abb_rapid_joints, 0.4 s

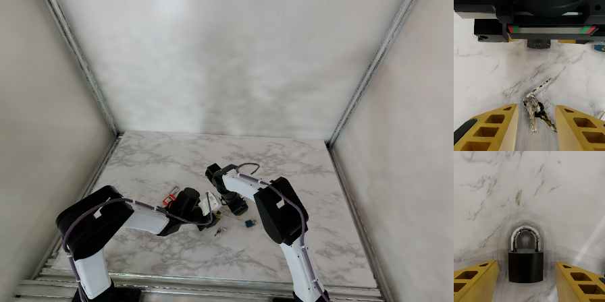R joints 40 128 94 -58 20 97, 354 -93 17, 18 -30 -94, -85 -52 0, 51. L joints -39 107 40 27 14 12, 304 -6 28, 41 -67 -62, -85 -53 0, 31. Camera -86 -49 825, 67 2 -74, 5 -100 2
T_ROB_R: MoveAbsJ [40.0,128.0,94.1,-58.3,20.0,96.9], vmax, fine, tool0;
T_ROB_R: g_MoveTo 50.9;
T_ROB_L: MoveAbsJ [-38.9,107.2,40.2,27.3,13.8,12.1], vmax, fine, tool0;
T_ROB_L: g_MoveTo 31.3;

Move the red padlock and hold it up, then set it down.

T_ROB_R: MoveAbsJ [39.8,124.9,102.3,-70.4,20.4,96.1], vmax, fine, tool0;
T_ROB_R: g_MoveTo 51.8;
T_ROB_L: MoveAbsJ [-38.0,92.9,40.8,13.2,14.2,12.3], vmax, fine, tool0;
T_ROB_L: g_MoveTo 32.1;
